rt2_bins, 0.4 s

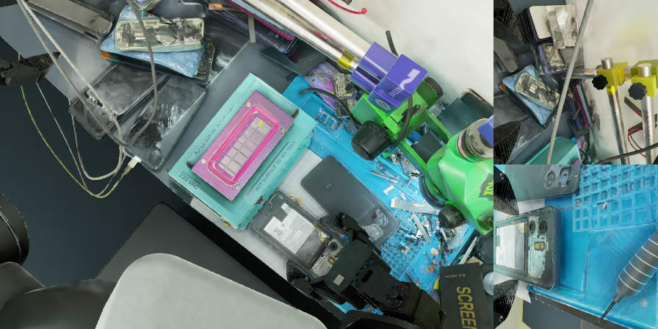R 265 -31 10, 0 62 -79, -100 0 0, 80. L 268 450 186, 76 -30 -58, -37 -93 0, 92. Camera 172 15 1073, 12 10 -99, 62 -79 0

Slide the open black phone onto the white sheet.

0 129 127 125 129 129 129 0 128 128 128 128 128 128 0
